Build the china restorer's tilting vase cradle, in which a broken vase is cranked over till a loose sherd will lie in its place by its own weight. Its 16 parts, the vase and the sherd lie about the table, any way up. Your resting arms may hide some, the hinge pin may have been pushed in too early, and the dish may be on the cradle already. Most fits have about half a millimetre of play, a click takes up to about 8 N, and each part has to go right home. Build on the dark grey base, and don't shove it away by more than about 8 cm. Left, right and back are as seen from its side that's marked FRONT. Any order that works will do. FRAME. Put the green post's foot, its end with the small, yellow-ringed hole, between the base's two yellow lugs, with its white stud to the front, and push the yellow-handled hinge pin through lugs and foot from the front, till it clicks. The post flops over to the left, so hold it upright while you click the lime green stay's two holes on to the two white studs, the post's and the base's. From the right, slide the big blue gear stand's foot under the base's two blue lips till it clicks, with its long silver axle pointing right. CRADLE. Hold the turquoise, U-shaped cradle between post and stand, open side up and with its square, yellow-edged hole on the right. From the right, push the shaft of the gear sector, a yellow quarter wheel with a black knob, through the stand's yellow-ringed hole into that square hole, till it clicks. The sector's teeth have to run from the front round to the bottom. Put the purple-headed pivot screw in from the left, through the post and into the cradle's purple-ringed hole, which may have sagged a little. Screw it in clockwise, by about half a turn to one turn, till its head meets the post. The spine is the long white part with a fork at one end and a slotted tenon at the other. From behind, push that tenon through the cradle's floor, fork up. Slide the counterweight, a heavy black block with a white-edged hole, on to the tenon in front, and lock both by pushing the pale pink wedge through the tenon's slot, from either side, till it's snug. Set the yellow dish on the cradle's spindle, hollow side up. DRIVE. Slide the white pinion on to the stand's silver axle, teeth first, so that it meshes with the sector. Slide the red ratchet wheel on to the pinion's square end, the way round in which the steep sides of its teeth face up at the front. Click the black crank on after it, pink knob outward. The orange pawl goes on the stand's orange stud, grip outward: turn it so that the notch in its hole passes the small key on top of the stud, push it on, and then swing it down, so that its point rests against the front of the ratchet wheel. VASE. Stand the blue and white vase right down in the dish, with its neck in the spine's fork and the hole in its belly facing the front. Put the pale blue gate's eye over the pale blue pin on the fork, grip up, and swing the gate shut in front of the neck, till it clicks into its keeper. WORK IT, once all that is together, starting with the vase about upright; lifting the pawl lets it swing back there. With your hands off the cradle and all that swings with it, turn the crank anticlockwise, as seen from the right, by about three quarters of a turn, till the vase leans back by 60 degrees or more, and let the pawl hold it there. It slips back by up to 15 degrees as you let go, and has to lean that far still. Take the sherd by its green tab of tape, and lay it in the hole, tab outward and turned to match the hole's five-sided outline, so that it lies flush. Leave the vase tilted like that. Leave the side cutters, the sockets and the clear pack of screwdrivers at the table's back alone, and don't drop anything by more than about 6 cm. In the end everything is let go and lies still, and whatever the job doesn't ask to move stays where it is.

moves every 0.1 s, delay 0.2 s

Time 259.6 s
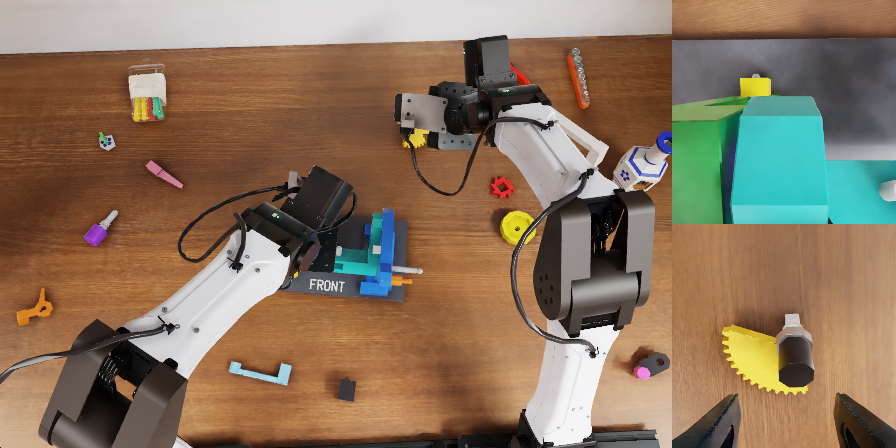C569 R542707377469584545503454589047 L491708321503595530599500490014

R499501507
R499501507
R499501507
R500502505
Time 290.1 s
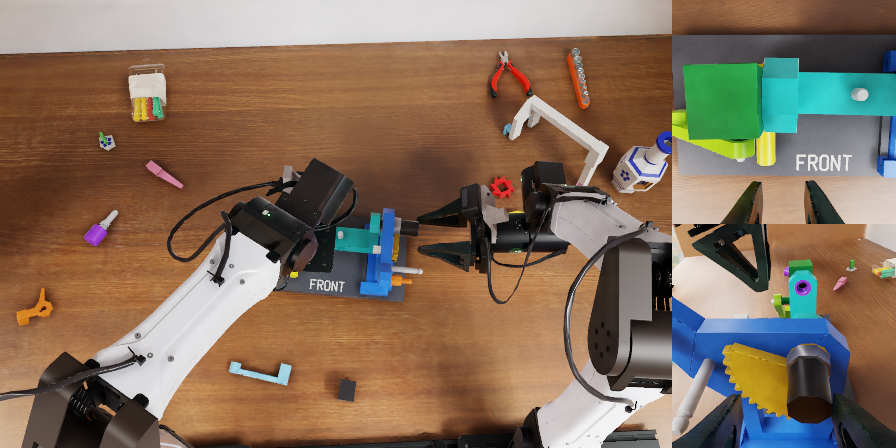C569 R533695321402519504506507600045 L490697318503595530600500491022

R507500511501503502500
R507501510500503502500
R506500507499502502500
R503500505
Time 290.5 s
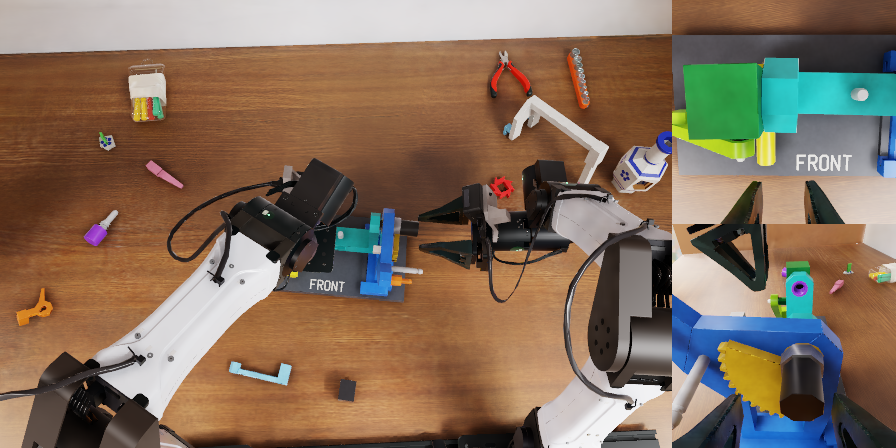C569 R534695322402518505506504600045 L490697318503595530600500491022

R502499503
hold
hold
hold
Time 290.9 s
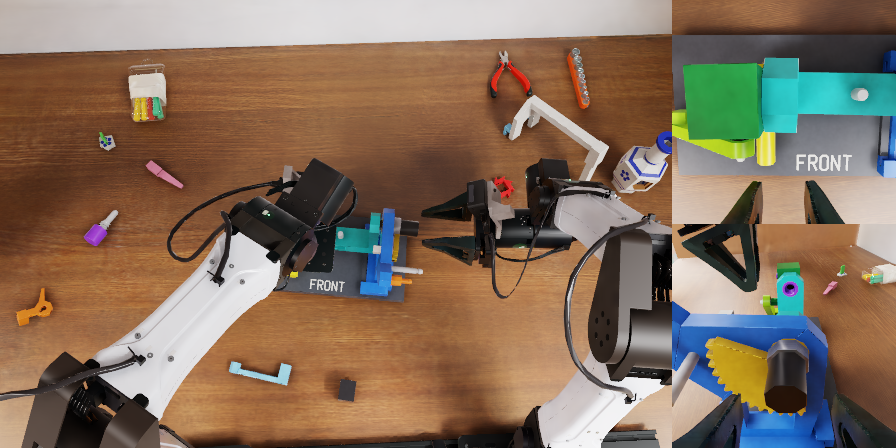C569 R535695323402517507507505600045 L490697318503595530600500491022

hold
hold
hold
L489484504499502500528
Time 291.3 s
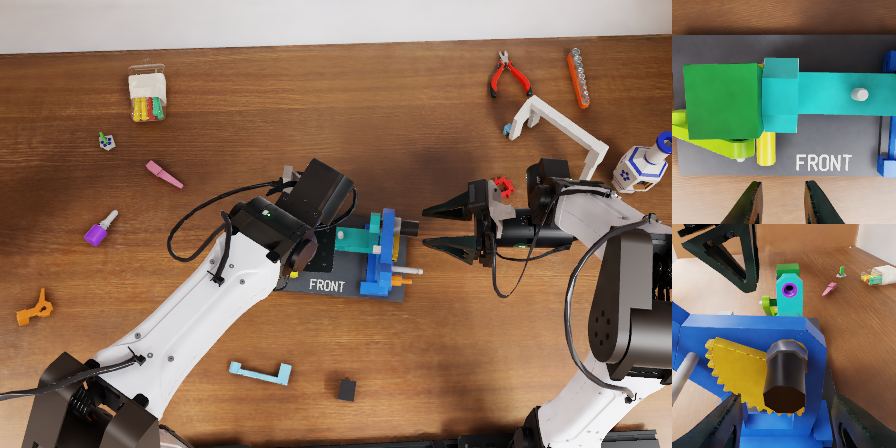C569 R535695323402516507507504600045 L490697318503595530600500491022

L478467508498503500528
L472465517499505498513
L470471522500507497500
L469483520498510498500
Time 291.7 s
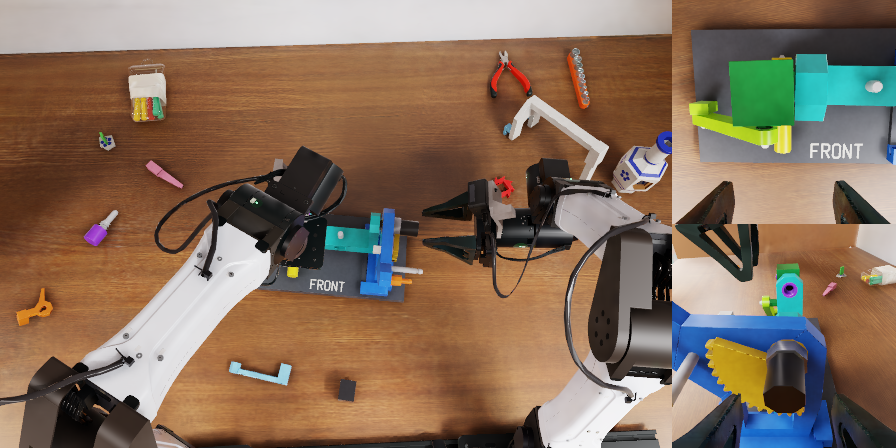C569 R535695323402516507507504600045 L485692318501596527600501491049

L481493512497509499500
L480500512497510498500
L475506513496510498500
L466508515496510498500
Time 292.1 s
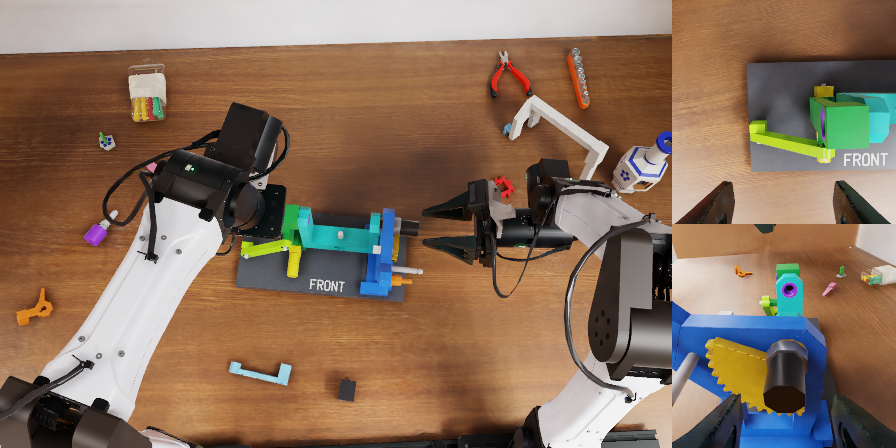C569 R535695323402516507507505600045 L474683325504596528599500487049

L478509511496509498500
L479511509497510498500
L474512510497510497500
L466514511498510497500
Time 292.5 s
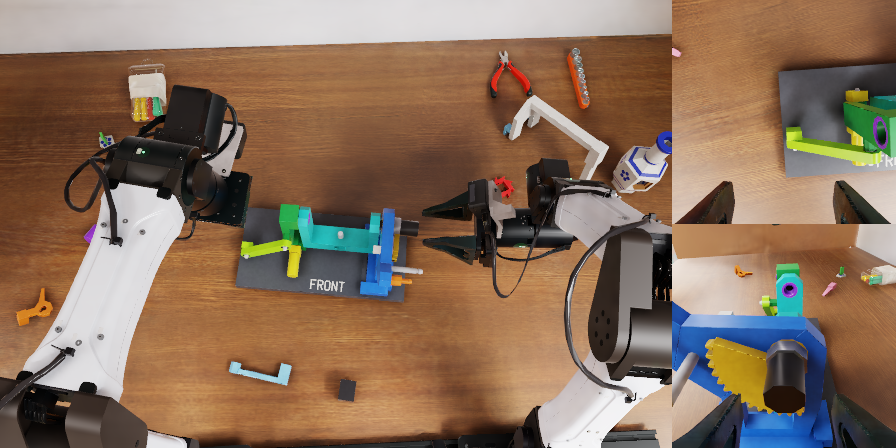C569 R535695323402516507507505600045 L463683329507596527598498482049

L477513509498509497500
L479513508499510497500
L474514509500510496500
L465516510501510496500
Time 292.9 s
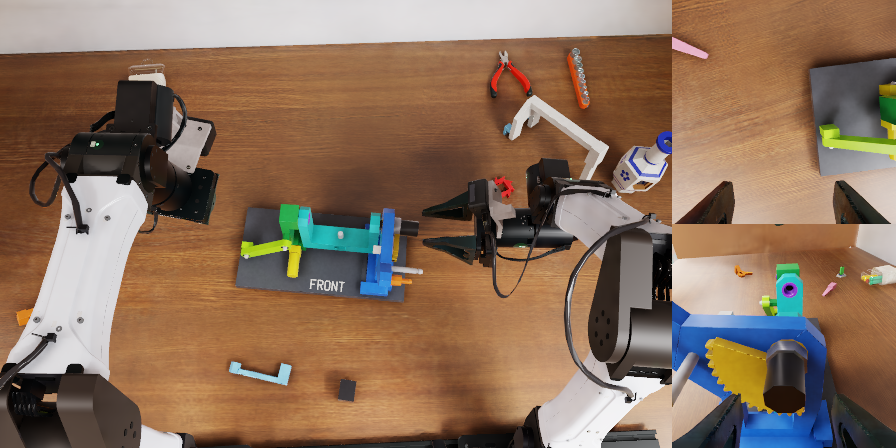C569 R535695323402516507507505600045 L452684330509596525597497477049

L476514509501508497500
L478515507502509496500
L474517506503509496500
L466520504503509496500
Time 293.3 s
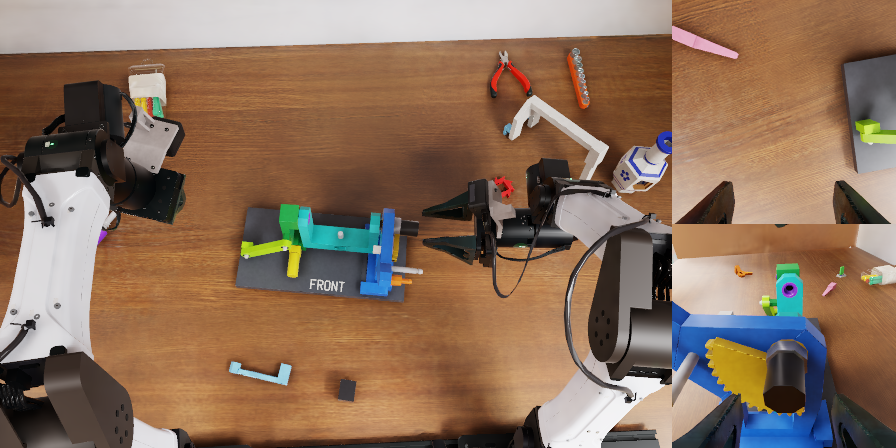C569 R535695323402516507507505600045 L441686332512596527596496473049

L477521500500508496500
L480525497500509496500
L476528497501509496500
L469532494501509495500
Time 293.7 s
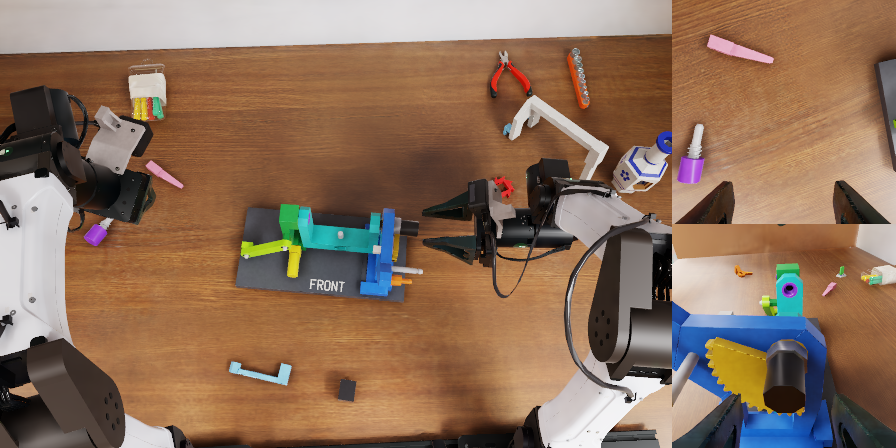C569 R535695323402516507507505600045 L430687334514594532595497468049

L480531493499507495500
L483533492500508495500
L480534491501508496500
L474538489502508495500
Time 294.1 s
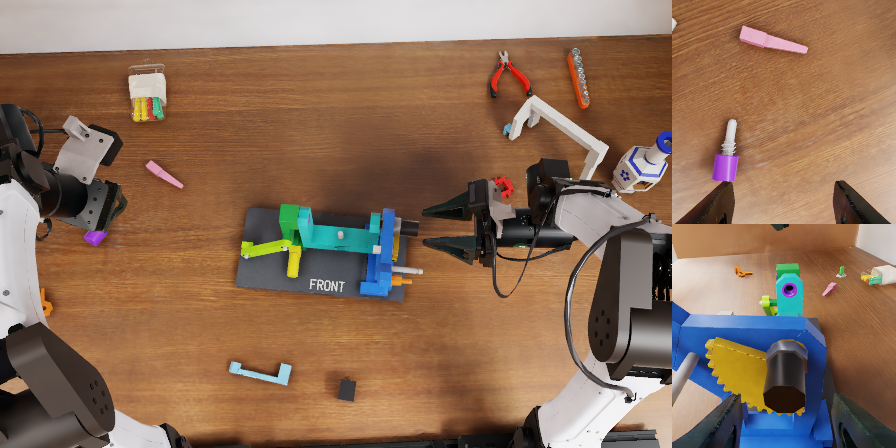C569 R535695323402516507507505600045 L419690333515592535593499464049

L483534489500506495500
L486536488501507495500
L485537488503507496500
L483540487502507496500
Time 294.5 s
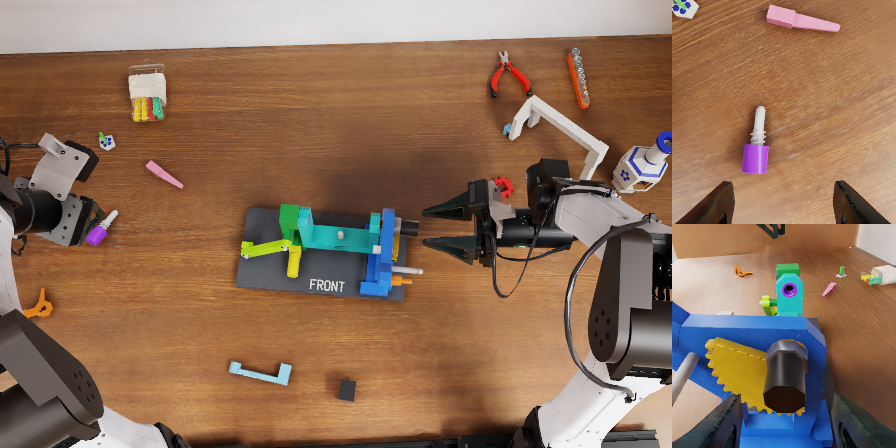C569 R535695323402516507507505600045 L409696331516591539592501461049

L488538486500506495500
L496536491500506495500
L501535494501505495500
L504535494500504494500
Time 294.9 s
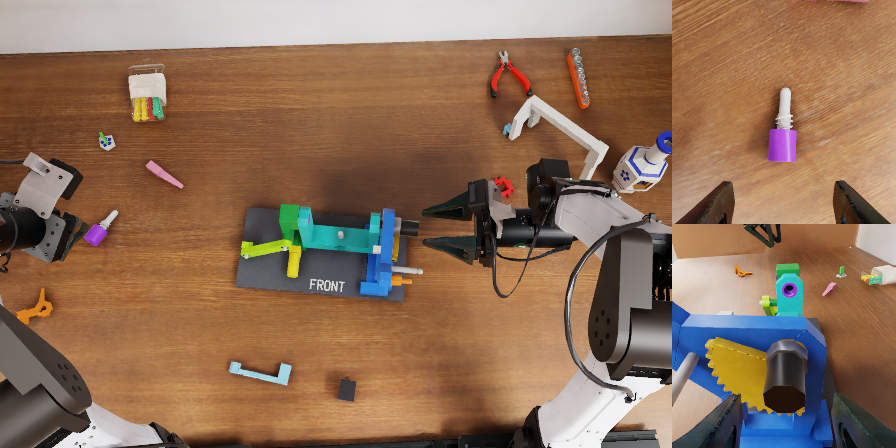C569 R535695323402516507507505600045 L401702329516589542590504458049

L505534493499503494500
L505531493499503494500
L506528493499502494500
L506527493499502494500
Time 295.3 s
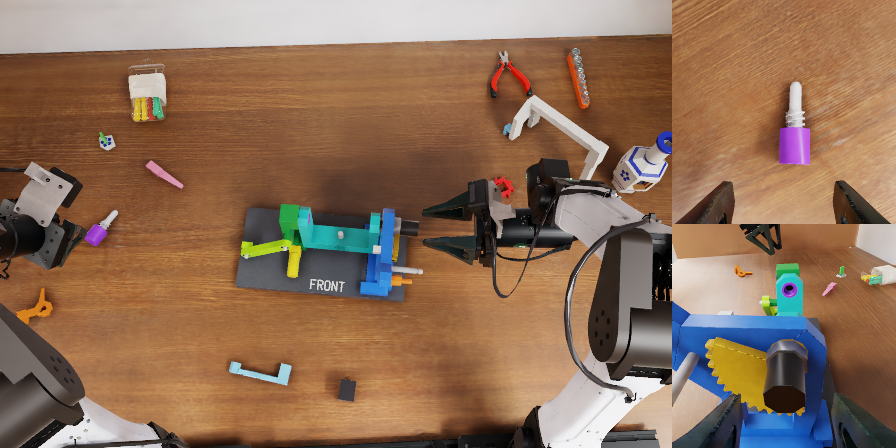C569 R535695323402516507507505600045 L399707329516588544589506455049

L507527493499502494500
L507528493498502494500
L508526492498501494500
L508523493498501494500
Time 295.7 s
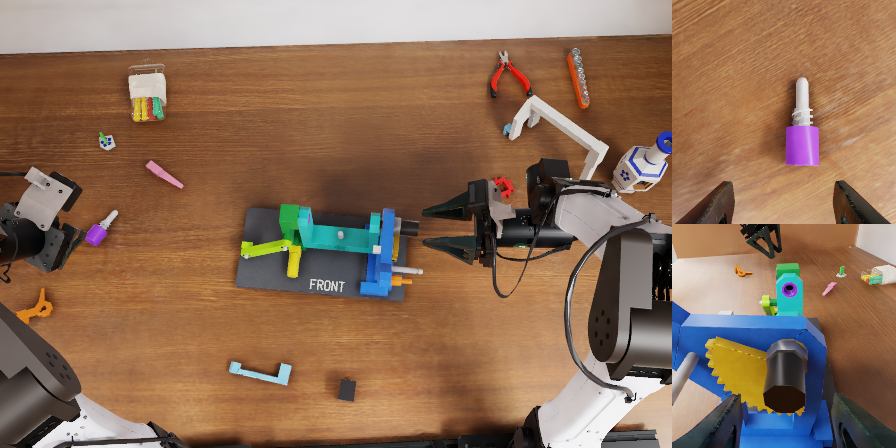C569 R535695323402517507507505600045 L398710329516587546589508454049

L509521493498501494500
L509520493498501494500
L509520493498501494500
L509520493497501494500
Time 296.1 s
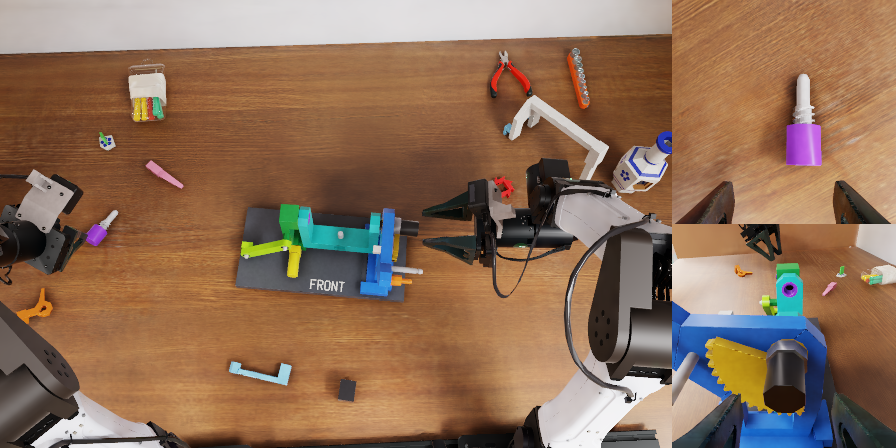C569 R535695323402517507507505600045 L397711329516587546589508454049

L508516494498501495500
L505508497499501497500
L502502499
hold
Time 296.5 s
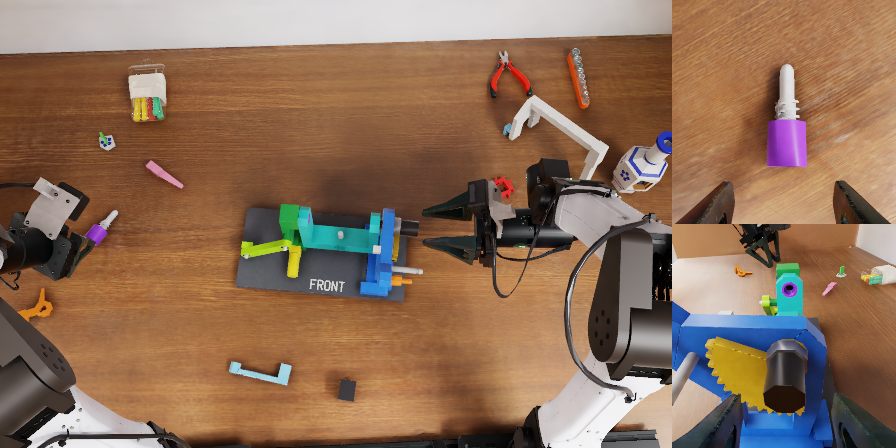C569 R535695323402517507507505600045 L399716327520588544588503453049

hold
hold
L502505503501500501500
L505511507
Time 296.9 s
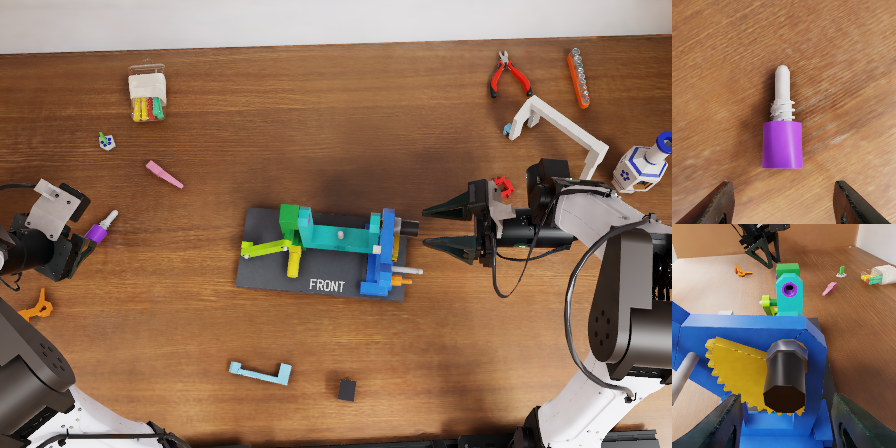C569 R535695323402517507507505600045 L400716327521587544588502453049

L507514507
L508515505
L508513506
L507511506
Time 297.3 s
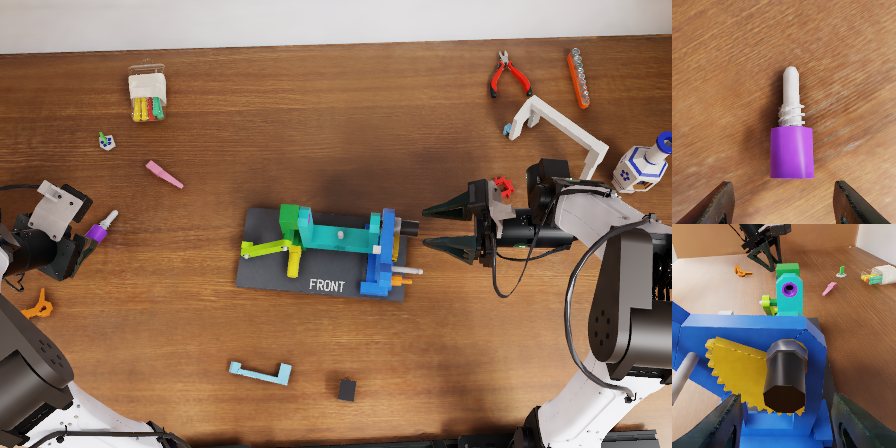C569 R535695323402517507507505600045 L399719329520587546588505453049

L505507504
L505507503
L505507504
L506508504
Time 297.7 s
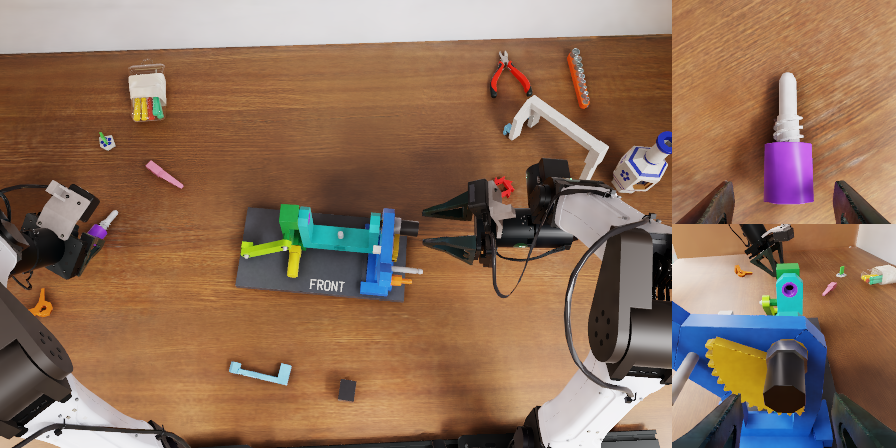C569 R535695323402517507507505600045 L400722330521587546588504453049

L506509503
L505508503
L505507503
L504505502
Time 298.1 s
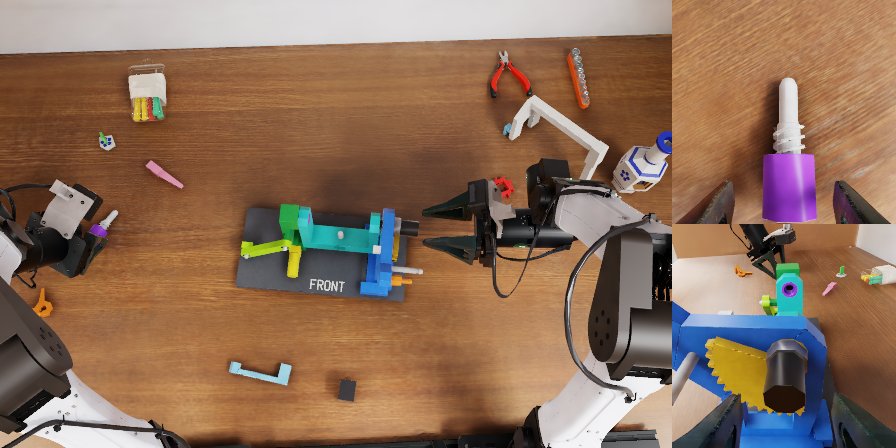C569 R535695323402517507507505600045 L401724331521586546588504453049

L504503501
L503502501
L503502501
L503502501
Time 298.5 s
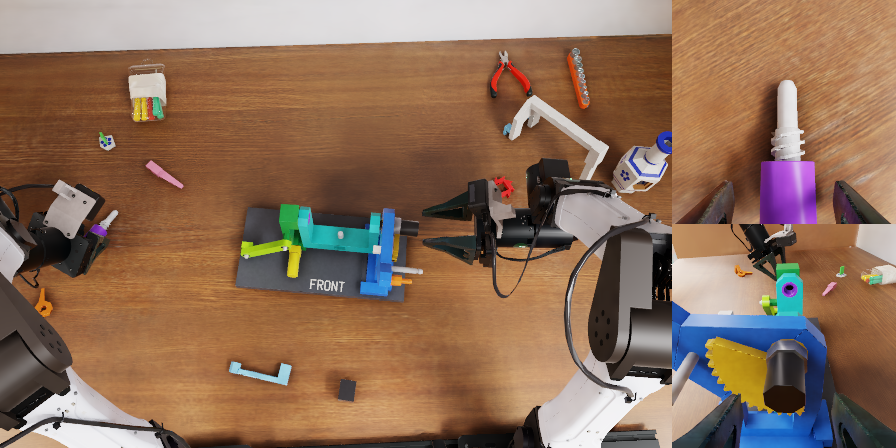C569 R535695323402517507507505600045 L401725332521586546588504453049

L502502500
L500502499
hold
hold
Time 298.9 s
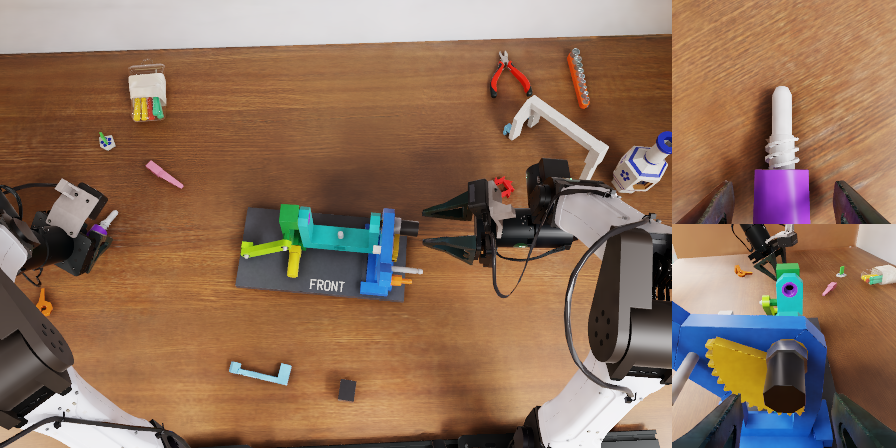C569 R535695323402517507507505600045 L402725332521587545588503453049

hold
hold
L500500500501501501461
L500500500501501501461
